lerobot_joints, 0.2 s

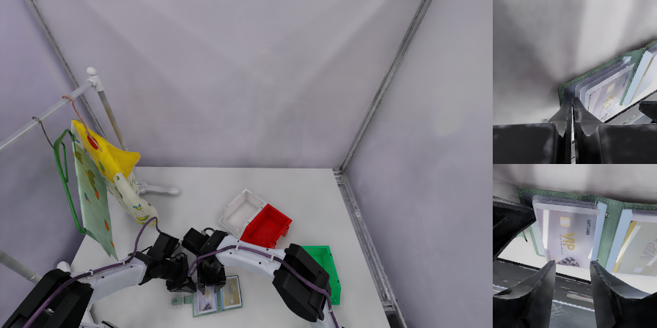R joints 59 118 88 -53 -7 49, 162 60 53, -5 18 -98, 17 -97 -19, 33. L joints -24 85 30 -16 26 -38, 176 120 15, 9 -53 -84, 15 -83 54, 0. Camera -59 -36 893, 68 -3 -73, -1 -100 3
{"right_j1.pos": 58.8, "right_j2.pos": 117.8, "right_j3.pos": 88.1, "right_j4.pos": -52.6, "right_j5.pos": -7.1, "right_j6.pos": 49.5, "right_grip.pos": 39, "left_j1.pos": -23.9, "left_j2.pos": 85.0, "left_j3.pos": 30.5, "left_j4.pos": -15.9, "left_j5.pos": 26.4, "left_j6.pos": -38.4, "left_grip.pos": 0}

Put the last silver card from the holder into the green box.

{"right_j1.pos": 58.8, "right_j2.pos": 117.8, "right_j3.pos": 87.8, "right_j4.pos": -54.1, "right_j5.pos": -5.5, "right_j6.pos": 49.3, "right_grip.pos": 38, "left_j1.pos": -24.3, "left_j2.pos": 84.9, "left_j3.pos": 30.1, "left_j4.pos": -15.9, "left_j5.pos": 25.3, "left_j6.pos": -39.1, "left_grip.pos": 0}
